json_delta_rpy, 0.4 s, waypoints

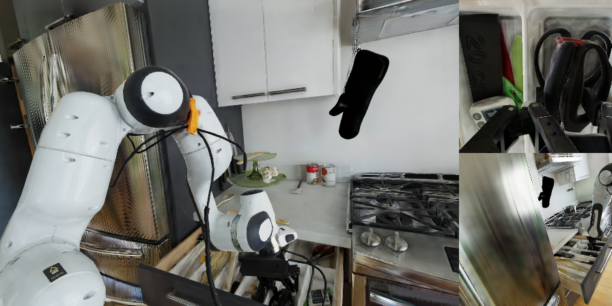R 456 -248 -109, 3 -23 -97, 2 97 -23, 42. Camera -137 -413 454, 87 46 -17, 45 -89 -9

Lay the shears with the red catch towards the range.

{"arm": {"position": {"x": 0.5, "y": 5.3, "z": 92.5}, "rotation": {"roll": 1.5, "pitch": 0.5, "yaw": -0.8}, "grip": 0.02}}
